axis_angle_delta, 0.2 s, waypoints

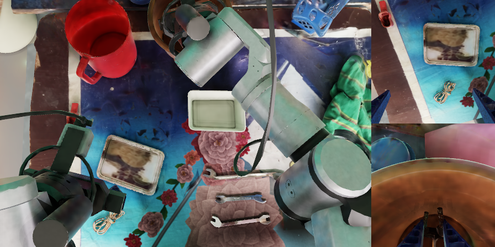R 640 -67 73, 63 15 -77, 23 -97 0, 24. L 278 142 186, 19 -6 -98, -33 -94 0, 103. Camera 302 -20 848, 10 -4 -99, -8 -100 4

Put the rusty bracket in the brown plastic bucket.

right position: 0.0 -0.3 -0.4; rotation: 0.14 0.74 -0.66 0.4; gripper: 0.0
left position: 0.0 0.0 0.0
